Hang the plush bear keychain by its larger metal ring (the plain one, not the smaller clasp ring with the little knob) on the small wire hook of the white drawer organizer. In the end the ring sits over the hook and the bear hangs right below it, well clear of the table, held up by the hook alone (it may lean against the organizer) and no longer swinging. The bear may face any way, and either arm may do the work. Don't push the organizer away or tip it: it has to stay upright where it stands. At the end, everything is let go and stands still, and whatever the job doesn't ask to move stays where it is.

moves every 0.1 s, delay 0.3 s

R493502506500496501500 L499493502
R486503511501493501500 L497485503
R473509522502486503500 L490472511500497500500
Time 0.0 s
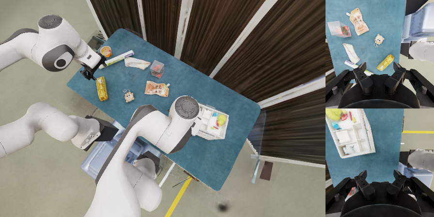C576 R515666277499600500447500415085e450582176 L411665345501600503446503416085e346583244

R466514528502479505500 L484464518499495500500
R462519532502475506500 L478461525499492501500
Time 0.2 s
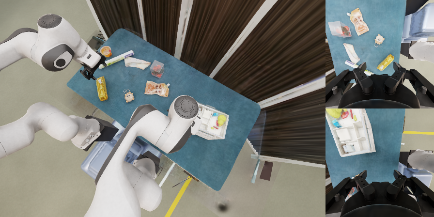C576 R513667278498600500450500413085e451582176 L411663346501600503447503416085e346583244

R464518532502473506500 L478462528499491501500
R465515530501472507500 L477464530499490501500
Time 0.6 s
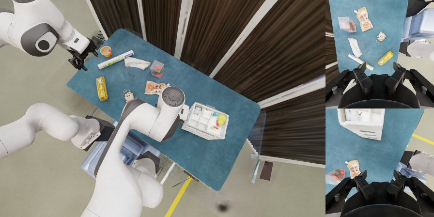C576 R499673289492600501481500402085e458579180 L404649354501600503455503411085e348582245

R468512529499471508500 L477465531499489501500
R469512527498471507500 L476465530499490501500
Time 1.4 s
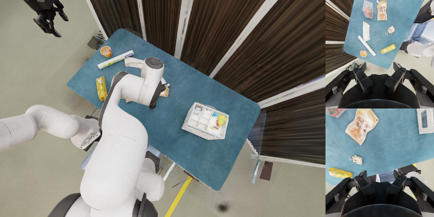C576 R469684310478596480566500425085e470575212 L383620379500600501483501401085e357576263

R471514527494470503500 L498498502
R472515526493470501500
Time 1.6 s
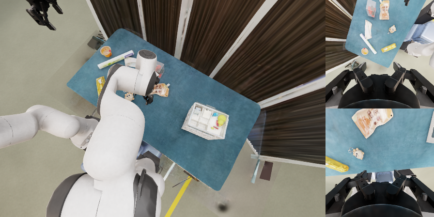C576 R463687315480594472581500441085e470576223 L381616382499600501486501401085e358575267

R471516527492471501500
R470519528492471500500
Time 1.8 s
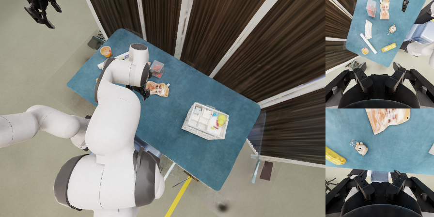C576 R456690320485592464592500462085e469579234 L380615383499600501486501401085e359575268

R471521529493471499500
R470524528493472498500
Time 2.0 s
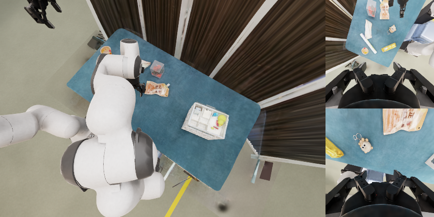C576 R450693325493590457599500484085e467584244 L380615383499600501486501401085e359575268

R469526528493472498500
R472532526494475498500
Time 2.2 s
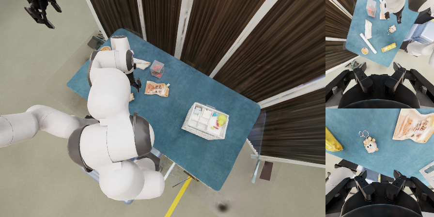C576 R443698330503588452600500506085e464591255 L380615383499600501485501401085e359575268

R474535524495478497500
R485529514497487498500
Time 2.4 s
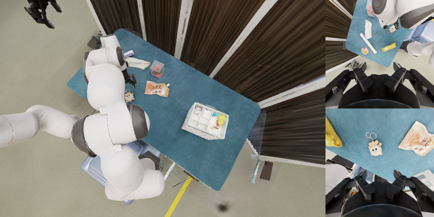C576 R436703335515585449596500527085e460599263 L380615383499600501485501401085e359575268

R493521507499496499500
R502508502
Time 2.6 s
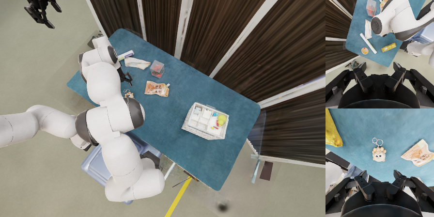C576 R430711340525583450590500545085e455609271 L380615383499600501485501401085e359575268

R502502502
hold
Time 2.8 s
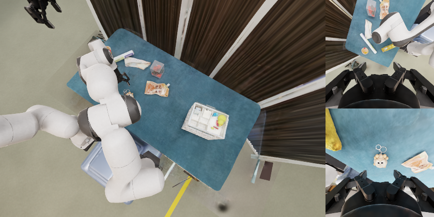C576 R427717342531581450586499551085e451616274 L380615383499600501485501401085e359575268

hold
hold
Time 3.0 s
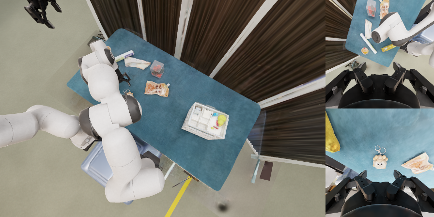C576 R427718342530581450586499551085e451616275 L380615383499600501485501401085e359575268

hold
R502507498
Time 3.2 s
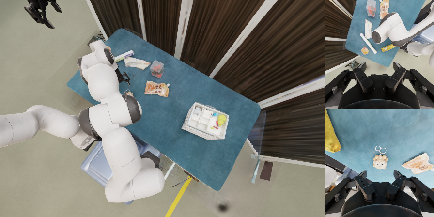C576 R427718342530581450586500551085e451616275 L380615383499600501485501401085e359575268

R505513495
R509524489500502500500
R510526487500503500500
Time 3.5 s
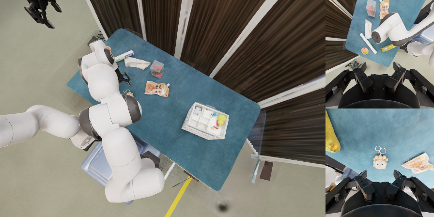C576 R427719342530581450586499551085e451617275 L380615383499600501485501401085e359575268

R507520489
R504514491501501500500
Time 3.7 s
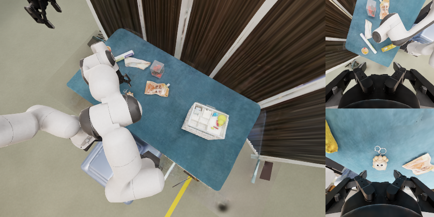C576 R428722341530581450586499551085e452617275 L380615383499600501485501401085e359575268

R503512492
R505513492
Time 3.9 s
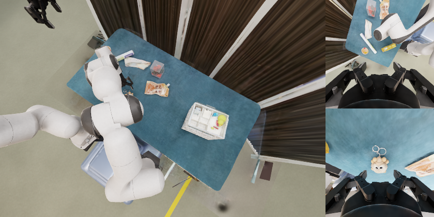C576 R431728339529581449587499549085e453617275 L380615383499600501485501401085e359575268

R505512494500501500500
R503508496
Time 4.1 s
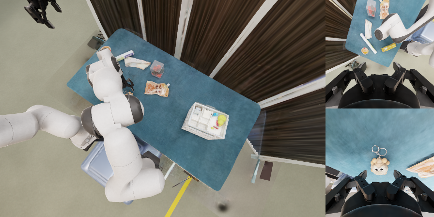C576 R431730337529581449587499549085e453616275 L380615383499600501485501401085e359575268

R501506497
R501505497
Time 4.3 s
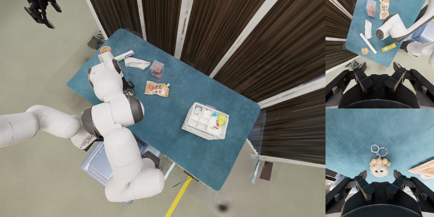C576 R432733335529581449588499548085e454616275 L380615383499600501485501401085e359575268

R502505497
R502507496
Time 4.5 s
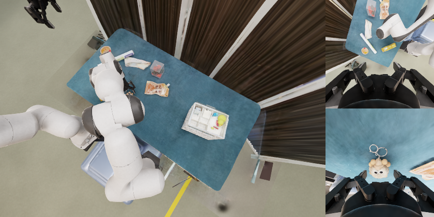C576 R433735335529581449588499548085e454616275 L380615383499600501485501401085e359575268

R502507496
R501504498
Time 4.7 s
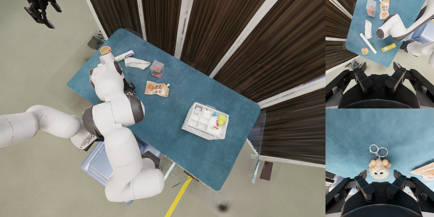C576 R433736334529581449588499548085e454616276 L380615383499600501485501401085e359575268

hold
hold
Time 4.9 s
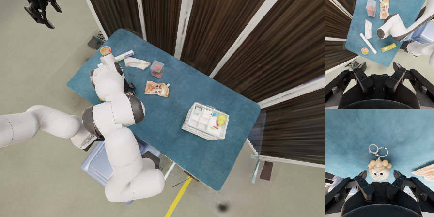C576 R433737333528581449588499548085e454616276 L380615383499600501485501401085e359575268

hold
hold
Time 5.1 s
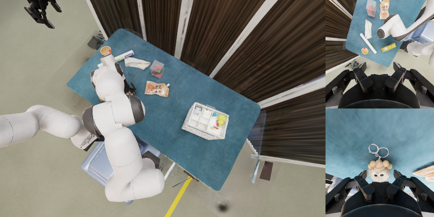C576 R433738333529581449588499548085e454616276 L380615383499600501485501401085e359575268

R501500499500500501460
R501500498500500501460
R500500498500500501460
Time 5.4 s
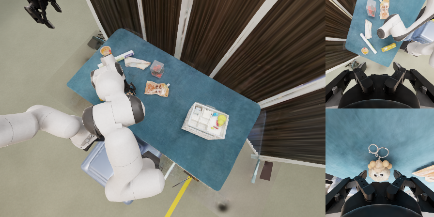C576 R433738333528581449588499548085e454616276 L380615383499600501485501401085e359575268

R499499499500500500460
R498500500500500500460
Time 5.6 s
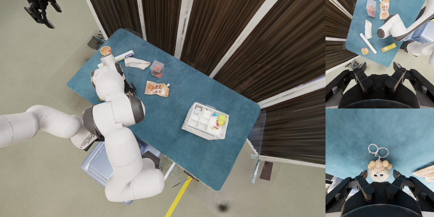C576 R434738333528581449588499548077e455616276 L380615383499600501485501401085e359575268

R499500500500500500460
R499500500500500500460
